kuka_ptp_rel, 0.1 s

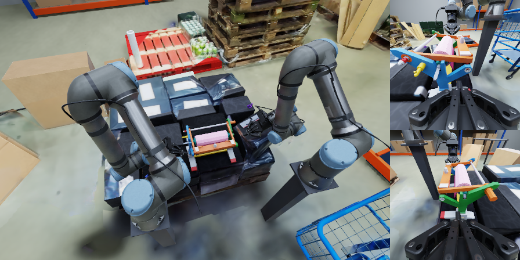R joints -71 -143 -140 34 138 -63, 363 -206 168, 0 79 -61, 100 1 1, 0. L joints -64 -139 -146 -19 39 -228, 332 182 132, 0 -86 -50, -100 0 -1, 0. Camera -264 245 1146, 59 -12 -79, -22 -98 -1

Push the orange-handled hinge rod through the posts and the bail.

R: PTP_REL {A1 0.06, A2 -1.27, A3 0.12, A4 1.59, A5 0.41, A6 0.27}
